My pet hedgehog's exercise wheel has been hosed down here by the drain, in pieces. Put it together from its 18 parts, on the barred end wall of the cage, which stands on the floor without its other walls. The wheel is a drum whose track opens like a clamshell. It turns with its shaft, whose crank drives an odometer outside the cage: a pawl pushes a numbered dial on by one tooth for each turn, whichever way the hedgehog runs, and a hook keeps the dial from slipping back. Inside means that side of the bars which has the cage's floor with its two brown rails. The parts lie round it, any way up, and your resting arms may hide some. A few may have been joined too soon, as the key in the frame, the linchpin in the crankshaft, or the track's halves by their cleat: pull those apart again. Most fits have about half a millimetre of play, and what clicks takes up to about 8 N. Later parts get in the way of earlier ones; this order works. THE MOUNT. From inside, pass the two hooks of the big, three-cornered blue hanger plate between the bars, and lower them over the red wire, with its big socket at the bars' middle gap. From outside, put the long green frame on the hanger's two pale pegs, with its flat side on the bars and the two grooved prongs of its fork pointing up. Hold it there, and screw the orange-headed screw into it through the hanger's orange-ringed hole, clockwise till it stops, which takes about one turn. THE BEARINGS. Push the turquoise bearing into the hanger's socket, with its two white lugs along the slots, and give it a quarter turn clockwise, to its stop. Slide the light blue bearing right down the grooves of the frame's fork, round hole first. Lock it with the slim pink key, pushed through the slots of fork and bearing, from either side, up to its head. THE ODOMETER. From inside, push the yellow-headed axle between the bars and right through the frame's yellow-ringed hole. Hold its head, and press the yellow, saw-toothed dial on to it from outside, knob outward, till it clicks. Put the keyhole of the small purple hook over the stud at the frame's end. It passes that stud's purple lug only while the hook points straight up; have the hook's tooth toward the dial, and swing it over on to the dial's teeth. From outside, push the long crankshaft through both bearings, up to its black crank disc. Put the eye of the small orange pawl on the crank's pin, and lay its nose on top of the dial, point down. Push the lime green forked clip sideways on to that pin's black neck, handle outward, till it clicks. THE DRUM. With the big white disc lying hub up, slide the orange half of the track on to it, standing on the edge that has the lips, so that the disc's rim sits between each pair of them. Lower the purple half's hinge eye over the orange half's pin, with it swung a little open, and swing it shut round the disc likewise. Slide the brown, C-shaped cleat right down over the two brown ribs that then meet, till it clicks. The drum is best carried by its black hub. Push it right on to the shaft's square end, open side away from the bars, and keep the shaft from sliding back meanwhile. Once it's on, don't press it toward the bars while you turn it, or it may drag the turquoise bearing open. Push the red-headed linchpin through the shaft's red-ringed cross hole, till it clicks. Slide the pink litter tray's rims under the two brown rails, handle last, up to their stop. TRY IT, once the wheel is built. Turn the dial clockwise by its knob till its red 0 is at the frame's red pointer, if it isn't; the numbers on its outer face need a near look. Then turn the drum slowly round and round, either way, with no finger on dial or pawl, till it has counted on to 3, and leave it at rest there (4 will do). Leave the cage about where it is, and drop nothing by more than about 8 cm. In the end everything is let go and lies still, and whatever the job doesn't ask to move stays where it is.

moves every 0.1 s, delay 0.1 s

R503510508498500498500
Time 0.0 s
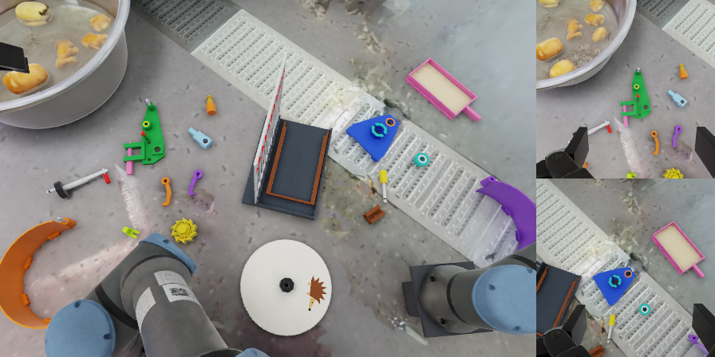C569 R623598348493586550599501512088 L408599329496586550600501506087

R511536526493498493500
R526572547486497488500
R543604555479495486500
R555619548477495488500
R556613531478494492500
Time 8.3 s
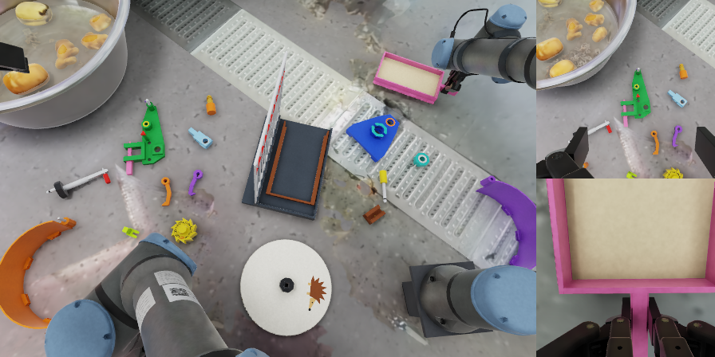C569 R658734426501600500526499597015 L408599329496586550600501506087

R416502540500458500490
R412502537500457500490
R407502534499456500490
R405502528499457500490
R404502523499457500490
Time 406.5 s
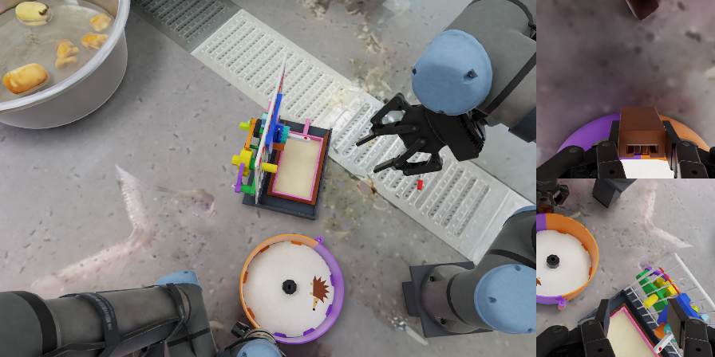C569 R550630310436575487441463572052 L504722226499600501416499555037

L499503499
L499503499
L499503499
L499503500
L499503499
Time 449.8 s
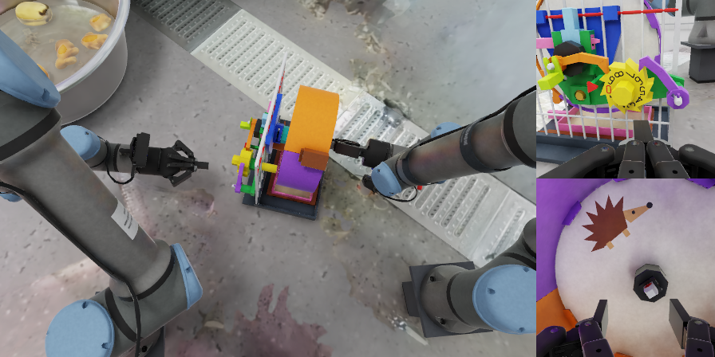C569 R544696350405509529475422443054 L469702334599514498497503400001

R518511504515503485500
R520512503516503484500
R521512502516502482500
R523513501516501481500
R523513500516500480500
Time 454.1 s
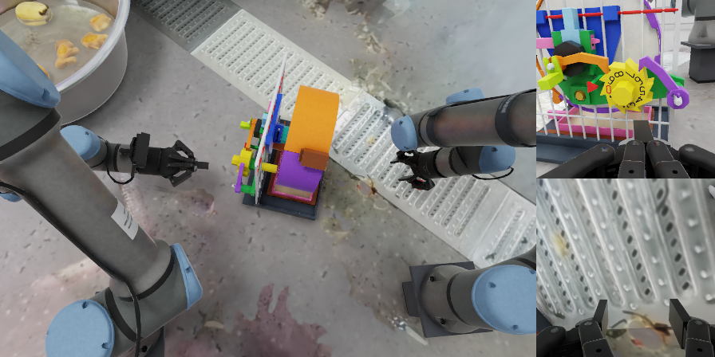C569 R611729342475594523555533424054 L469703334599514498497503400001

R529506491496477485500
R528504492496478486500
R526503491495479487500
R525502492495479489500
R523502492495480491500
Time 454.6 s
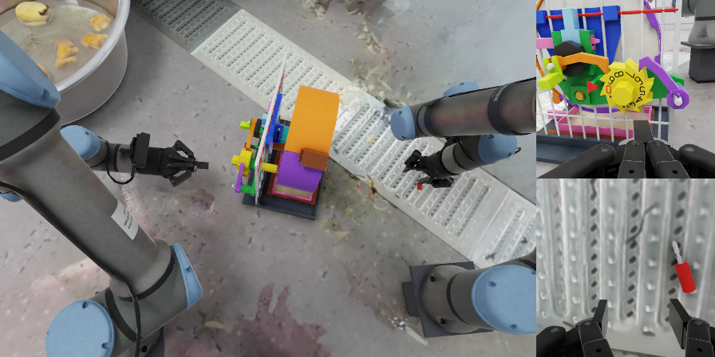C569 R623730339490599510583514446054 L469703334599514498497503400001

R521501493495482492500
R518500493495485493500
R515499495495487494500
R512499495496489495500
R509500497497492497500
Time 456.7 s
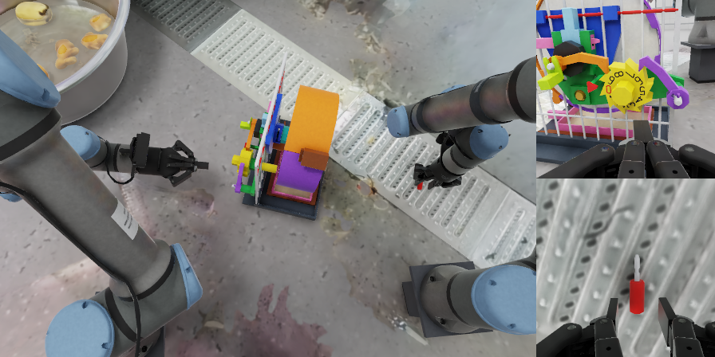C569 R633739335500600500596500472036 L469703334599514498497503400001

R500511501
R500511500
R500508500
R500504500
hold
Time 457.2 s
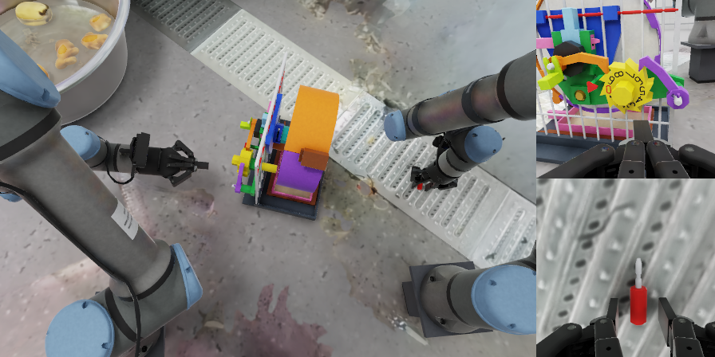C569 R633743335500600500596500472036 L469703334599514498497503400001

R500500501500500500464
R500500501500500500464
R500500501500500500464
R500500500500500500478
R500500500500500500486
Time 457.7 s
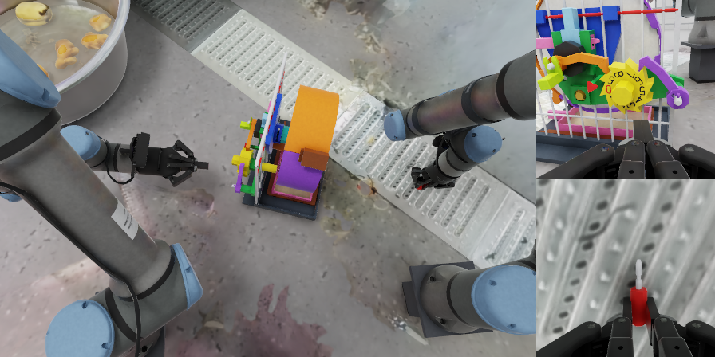C569 R633743335500600500596500472014 L469703334599514498497503400001

R500500500500500500486
R500500500500500500486
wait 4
R500495500
R500490500
R500486500
R500486500
R500486500
R500485500
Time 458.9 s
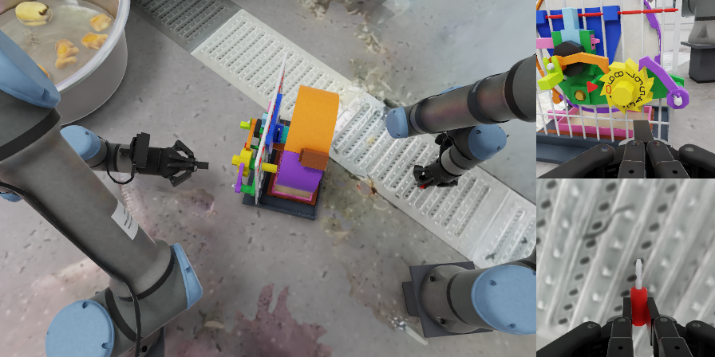C569 R633738335500600500596500472014 L469703334599514498497503400001

R500490500
R500495500
hold
hold
R496500502502500501490
R486501506505497504490
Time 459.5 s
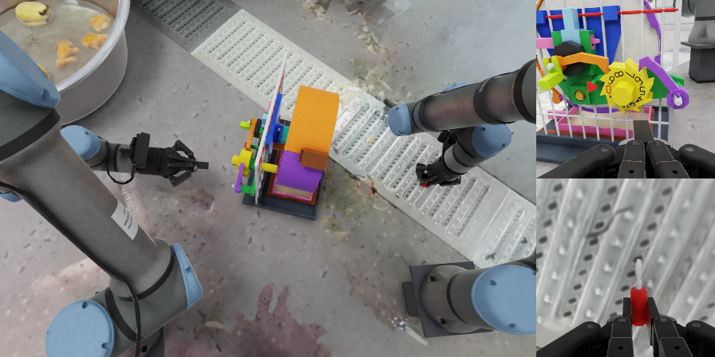C569 R633735335500600500596500472014 L469703334599514498497503400001

R471503511510494508490
R456502516515490513490
R444499518519488516490
R436493518521485519490
R430487515522483520490
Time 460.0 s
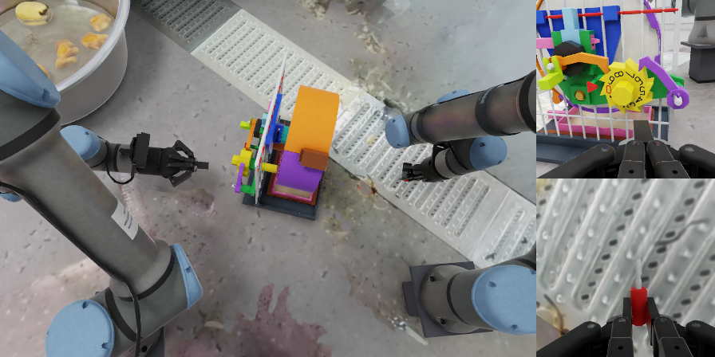C569 R613735341479595521596524489014 L469703334599514498497503400001

R429480511522482520490
R431475506522481520490
R438473500520482518490
R447473496517484516490
R459477494513488512490
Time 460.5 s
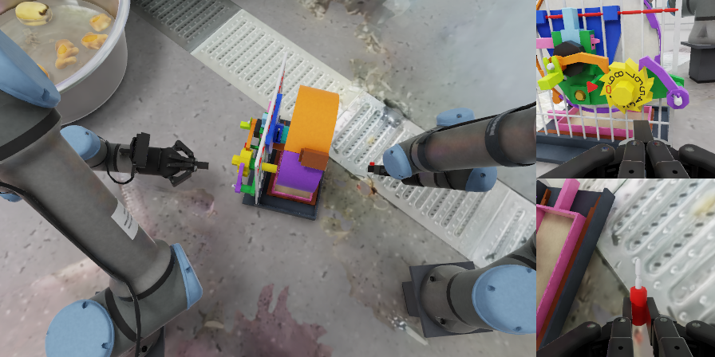C569 R584725343445574538583549526014 L469703334599514498497503400001

R475484496508492508490
R489493497504496503490
R497498499
hold
hold
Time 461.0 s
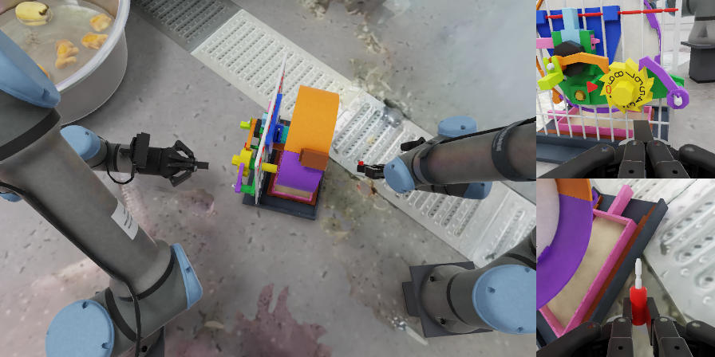C569 R578721342437568539578552535014 L469703334599514498497503400001

hold
R498500502501500501490
R492499505503498503490
R483499508505496505490
R474499511508494507490
R467497514511493509490
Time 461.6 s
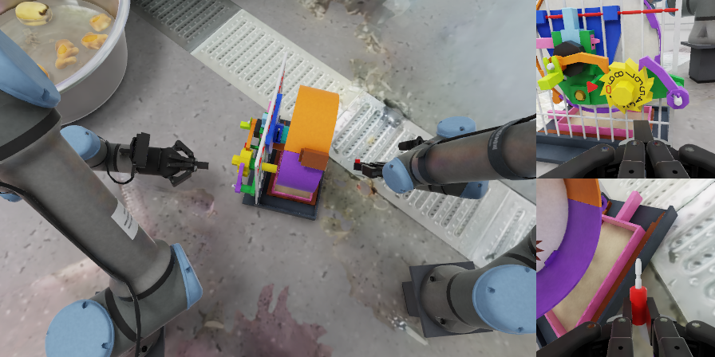C569 R573721345432562540574554541014 L469703334599514498497503400001

R462495514514491511490
R458493513515489512490
R455491511516488512490
R454489508517488513490
R455488504518488513490
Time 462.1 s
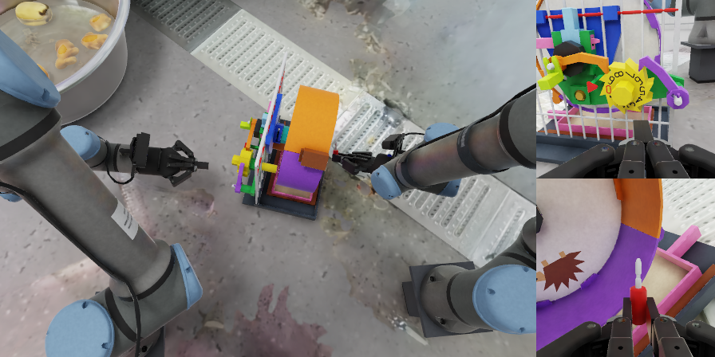C569 R554717350416538540555553564014 L469703334599514498497503400001

R458487500518487514490
R461486496518487513490
R465486492517488512490
R470487490516490510490
R475489489513491509490
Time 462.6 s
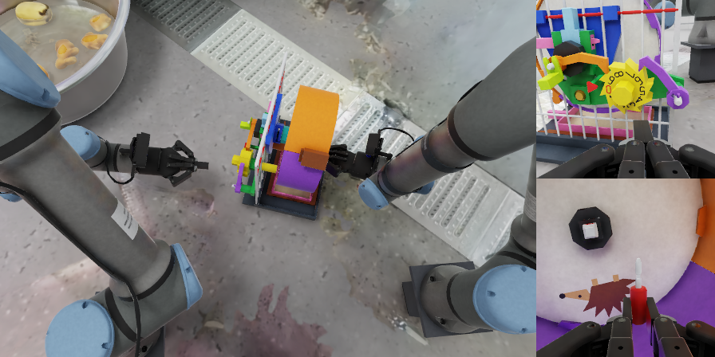C569 R537710349405510530531541586014 L469703334599514498497503400001

R481491490511492508490
R486494491508494506490
R492497494506496503490
R496499497503498501490
hold
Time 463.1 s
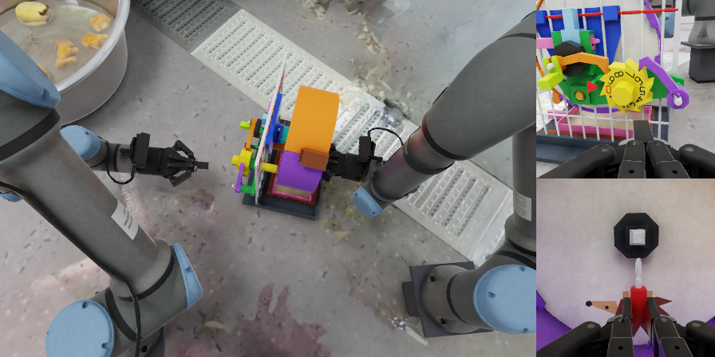C569 R531707345402499522520532593014 L469703334599514498497503400001

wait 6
R500499501
R501497501499501500490
R501495501
R501493501
R500495501
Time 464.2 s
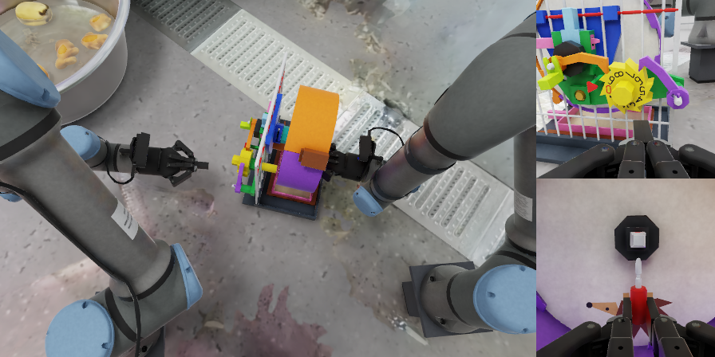C569 R532706346403499523521533592014 L469703334599514498497503400001

R500496501
R501497501
R500496501
R500497501
R500497501
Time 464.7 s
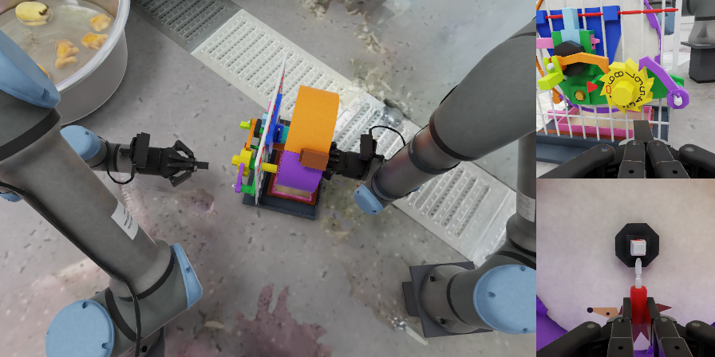C569 R532705346403499523521533592014 L469703334599514498497503400001

R500497501
R500496501
R500496501
R500496501
R500498501
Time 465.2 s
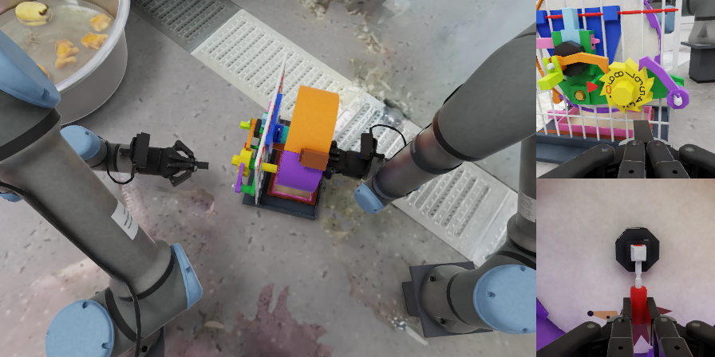C569 R532704346403499523521533592014 L469703334599514498497503400001

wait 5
R500500500
R500501499
R500502499
R500503499
R500504499
R500504499
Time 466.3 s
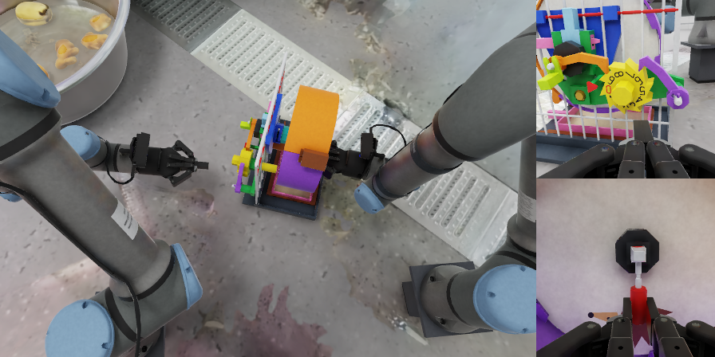C569 R532704346403498523521533592014 L469703334599514498497503400001

R499504499
R498503499
R498502499
R498502499
R499502499
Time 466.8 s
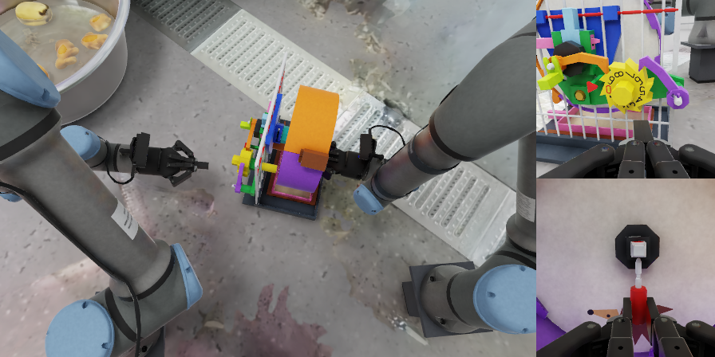C569 R532705346403498523521533592014 L469703334599514498497503400001

R499502499
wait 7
R500499501
hold
R500498501
R500497501
R500496501
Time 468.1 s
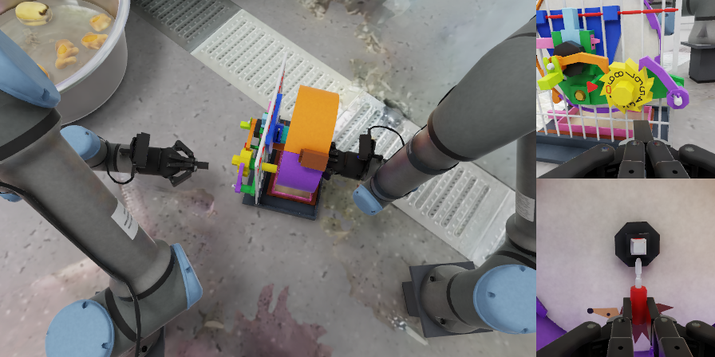C569 R531705346403499523521533592014 L469703334599514498497503400001

R501496501
R501496501
R501497501
R500498501
hold
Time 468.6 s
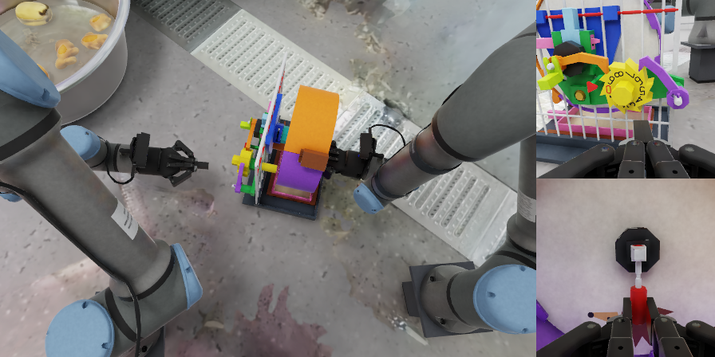C569 R531704346403499523521533592014 L469703334599514498497503400001

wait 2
R500500500
R500501500
hold
R500503499
R500503499
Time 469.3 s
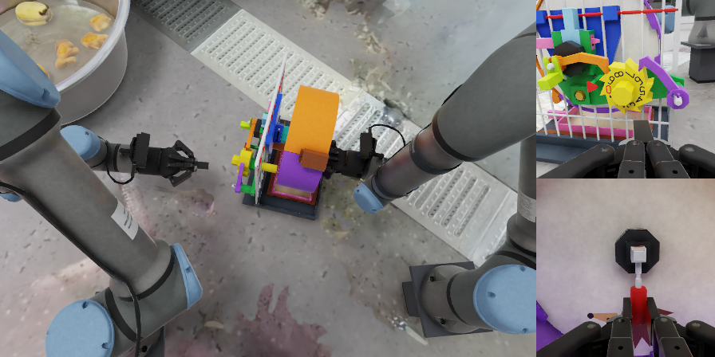C569 R531704346403499523521533592014 L469703334599514498497503400001

R500503499
R500503499
R500504499
R500503499
R501502499
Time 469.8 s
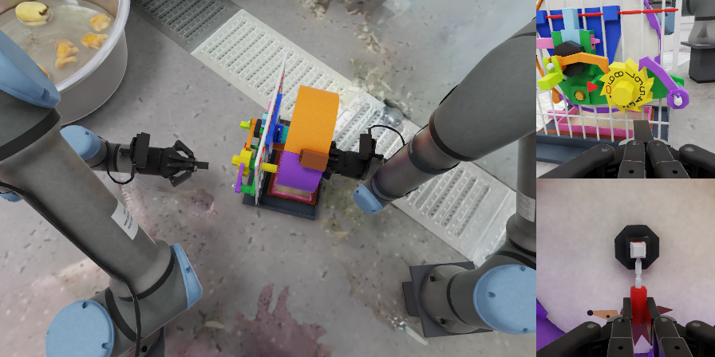C569 R531705346403499523521533592014 L469703334599514498497503400001

R502501499
R502501499
R502501498
R502502498
R502502498499500501490
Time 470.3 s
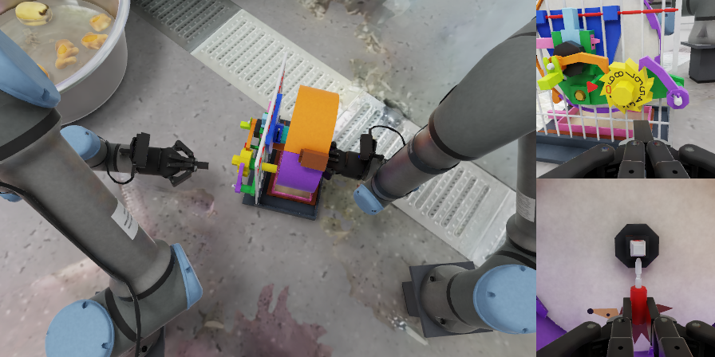C569 R532705346403498523521533592014 L469703334599514498497503400001

R501502499
hold
hold
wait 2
R500500500501501499490
R500499500
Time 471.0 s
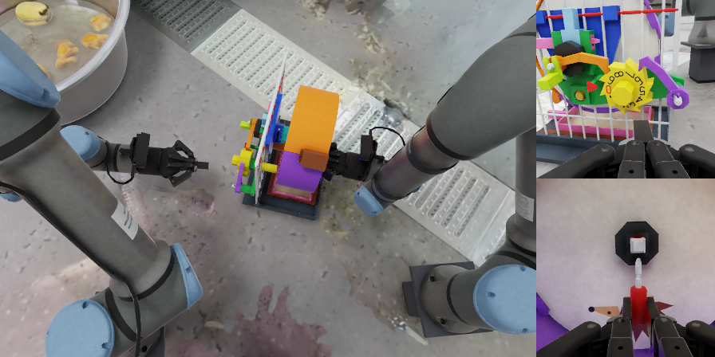C569 R532706346403498523521534592014 L469703334599514498497503400001

R500498501
R500496501
R500496501
R500496501
R500497501
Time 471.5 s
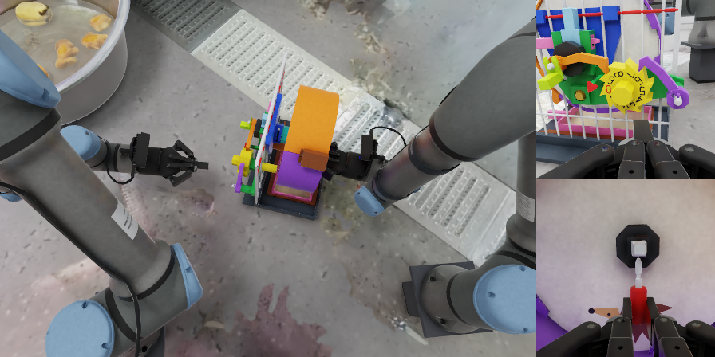C569 R532705346403498523521533592014 L469703334599514498497503400001

R501497501
R500497501
R500498501
R500498501
hold
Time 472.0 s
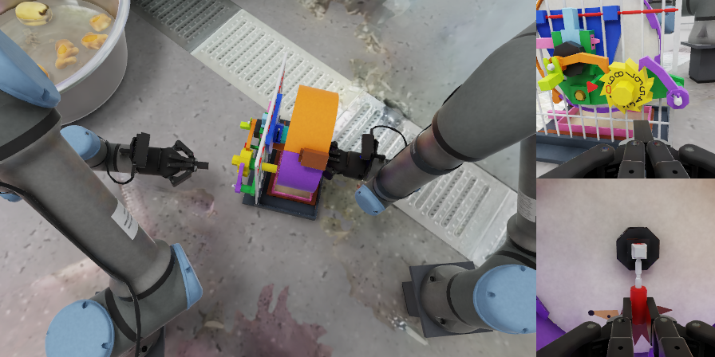C569 R532704346403499523522533592014 L469703334599514498497503400001

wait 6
R500501500
R500502500
R500503499
R500504499
R500503499
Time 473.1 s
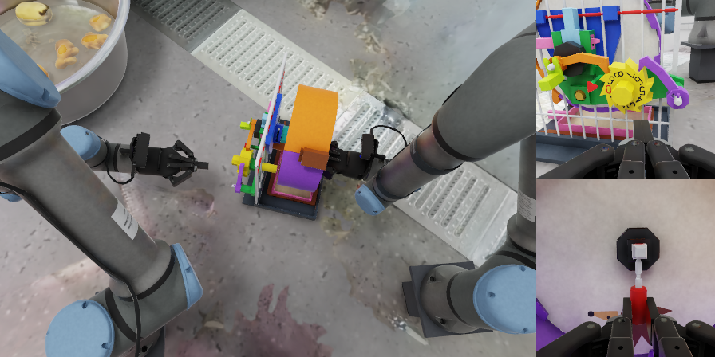C569 R532704346403498523522532592014 L469703334599514498497503400001

R500503498
R500503498
R500503498
R500503499
R499502499
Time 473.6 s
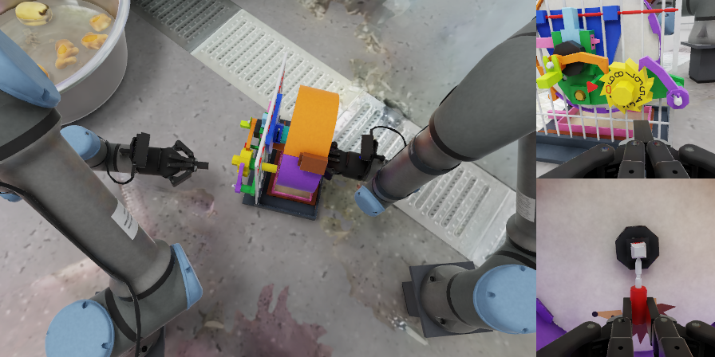C569 R532705346403498523522532592014 L469703334599514498497503400001

R498502499499500500490
R497501500
R497501500498499500490
R498501500
hold
hold
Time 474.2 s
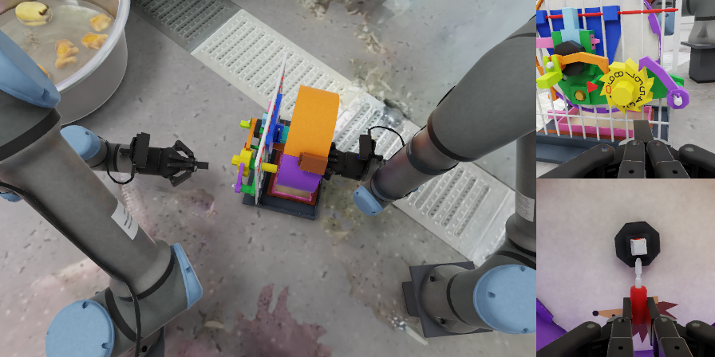C569 R531706346403499523521534592014 L469703334599514498497503400001

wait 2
R499500501502500500490
R499500502504500500490
R499500502504500500490
R500502502504500499490
R500502502504500499490
R500502502504500499490
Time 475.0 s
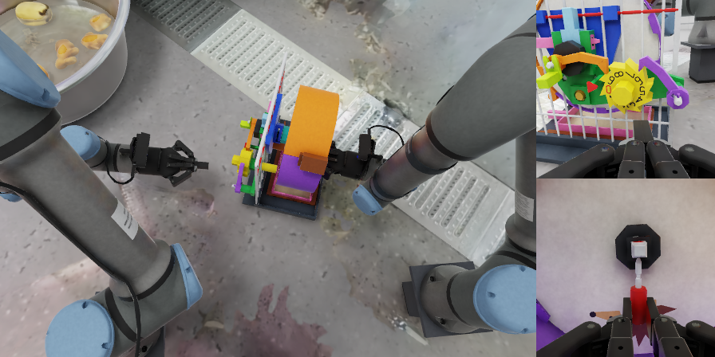C569 R531706347403498523521528594014 L469703334599514498497503400001

hold
hold
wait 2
R500501499
hold
R500500499
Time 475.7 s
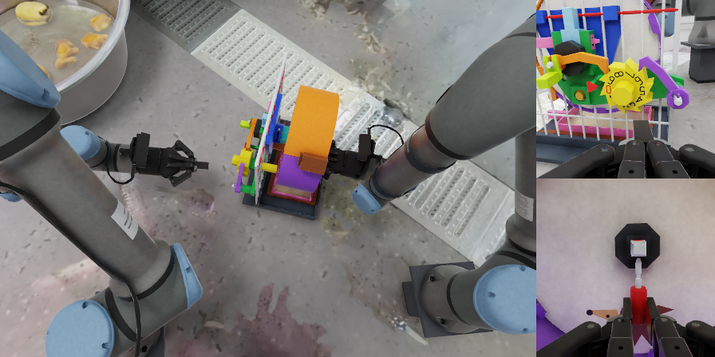C569 R531706347403497523521527594014 L469703334599514498497503400001

R500499500
R500498500
R500497501
R500496501
R500496501
R500496501
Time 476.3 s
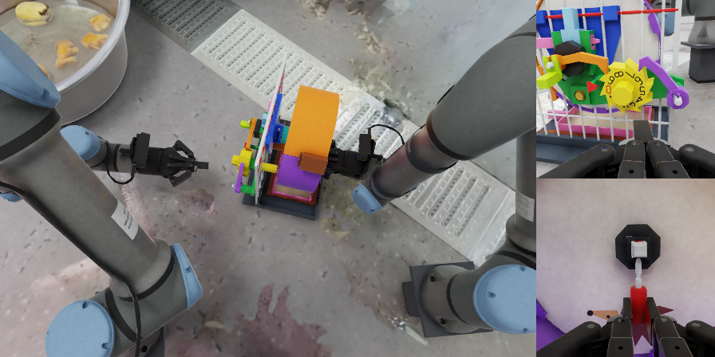C569 R531705347403498523521527594014 L469703334599514498497503400001

R500496501
R500497501
R500497501
R500498501
R500498501
hold
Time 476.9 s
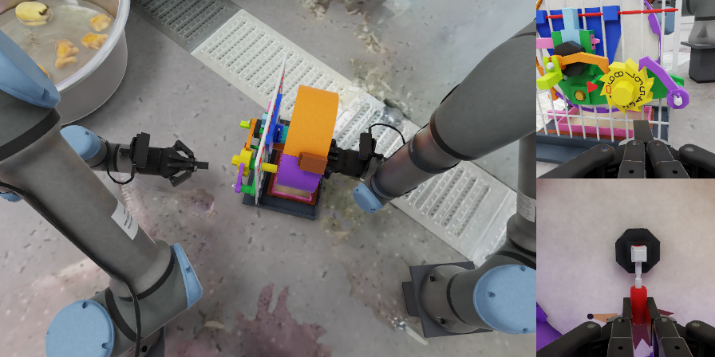C569 R531704347403498523521527594014 L469703334599514498497503400001

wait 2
R499501500
R500502499
R500503499
R500504499
R500504498
R500504499
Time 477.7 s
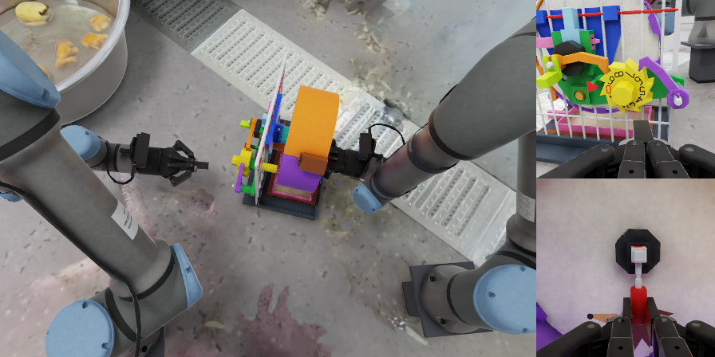C569 R531705347403497523521526594014 L469703334599514498497503400001

R501503498
R502504498
R503503498
R503503498
R504502498
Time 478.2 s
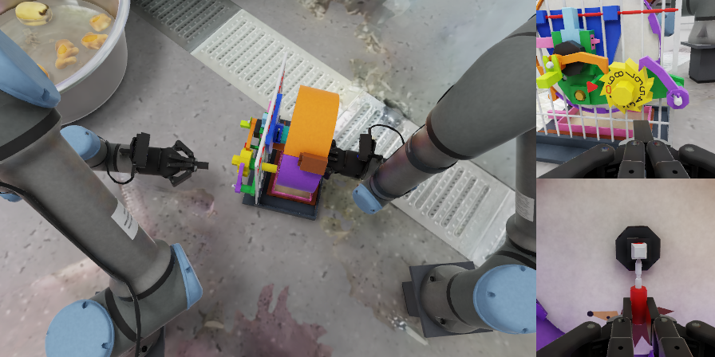C569 R531705347403497523521526594014 L469703334599514498497503400001

R503502498
R503503499
R503503499
R503503498
R502502498
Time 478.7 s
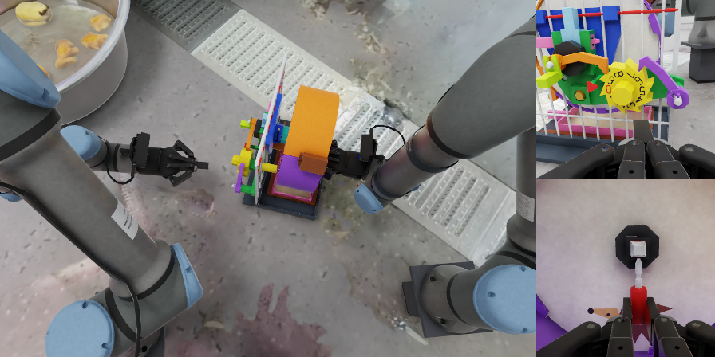C569 R532705347403497523521526594014 L469703334599514498497503400001

R501502498
R501502499
R501502499
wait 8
R500499500
R500498501
R500497501
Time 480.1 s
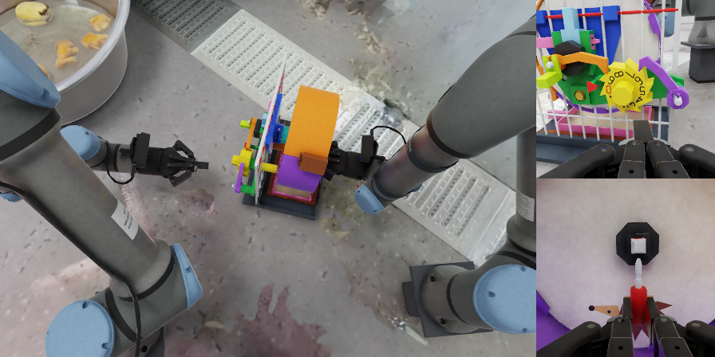C569 R533706346403498523521527594014 L469703334599514498497503400001

R500496501
R499496501
R499496501
R500496501
R500497501
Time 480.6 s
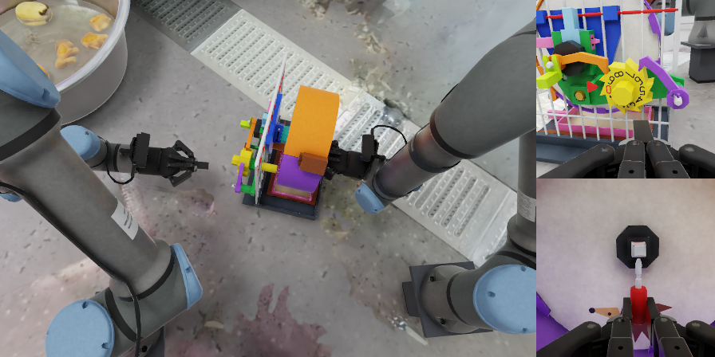C569 R533705347403498523521527594014 L469703334599514498497503400001

R500498501
R499498501
hold
R499498501
hold
hold
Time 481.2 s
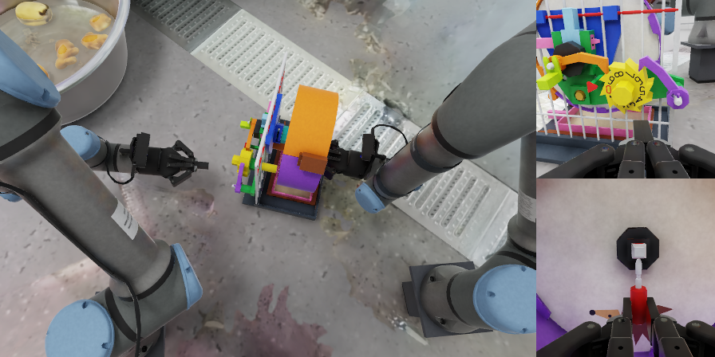C569 R533705347403498523521527594014 L469703334599514498497503400001

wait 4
R500501500
R500502499
R500503499
R500504498
R501505498
R500504499
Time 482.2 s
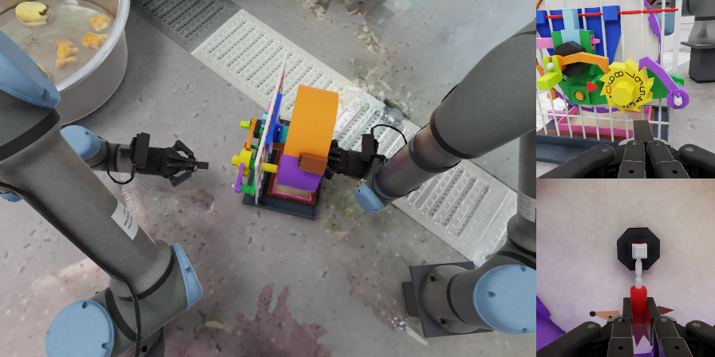C569 R533705347403497523521526594014 L469703334599514498497503400001

R499504499
R498503500
R498504500
R499503500
R499504499500500499490
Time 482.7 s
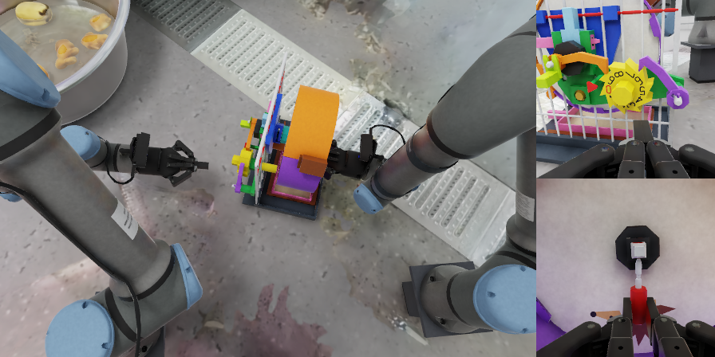C569 R532705347403497523521526594014 L469703334599514498497503400001

R499503499
R500502499
R501502499
R501502499
R501502499
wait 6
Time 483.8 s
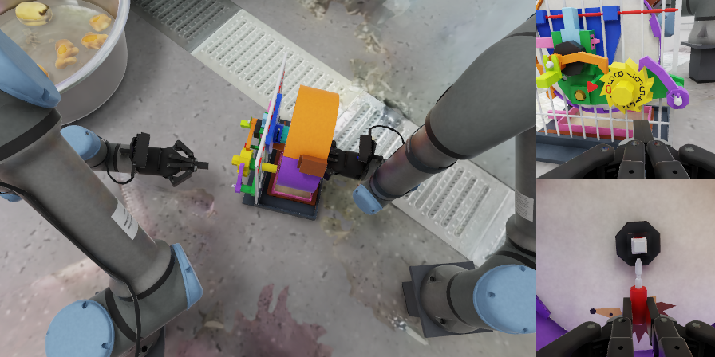C569 R532706347403498523521526594014 L469703334599514498497503400001

R500500501501500499490
R500500501502500499490
R500499502503500500490
R499498502503500500490
R500498502
R500498501
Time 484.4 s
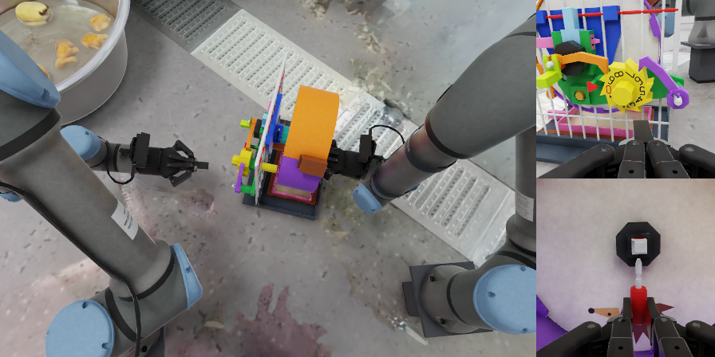C569 R532706347403498523522523595014 L469703334599514498497503400001

R500496501
R500497501
R500497501
R500497501
R500496501
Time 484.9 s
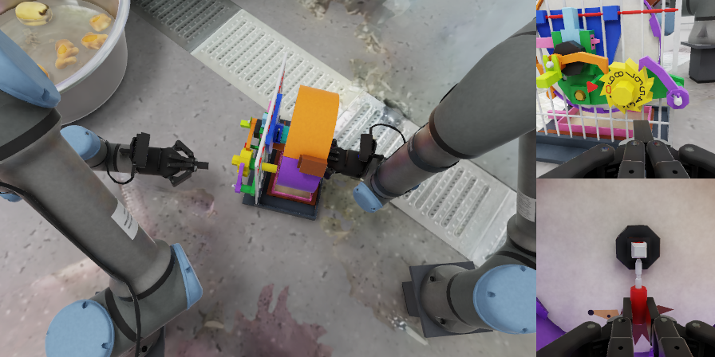C569 R532705347403498523522523595014 L469703334599514498497503400001

R500496501
R500497501
hold
hold
hold
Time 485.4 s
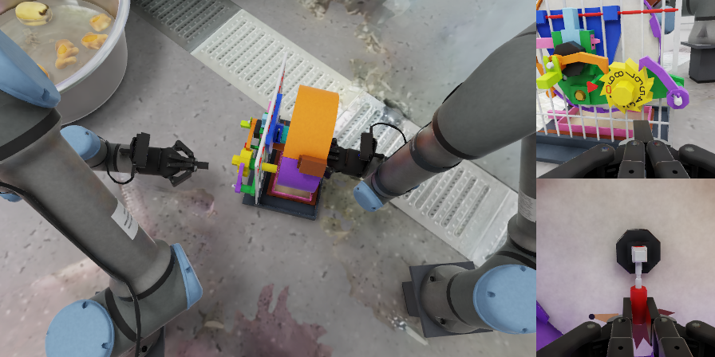C569 R532704348403498523522523595014 L469703334599514498497503400001

hold
hold
hold
R500499500
R501498501
R501497501501500499490
R501497501
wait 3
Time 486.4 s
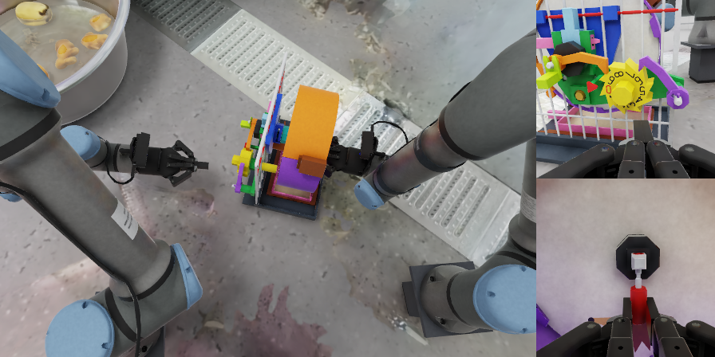C569 R532703348403499523522522595014 L469703334599514498497503400001

hold
R500499500
R500498500
R500497500
R500497501
R501497500
R501497501
R500497500501501500490
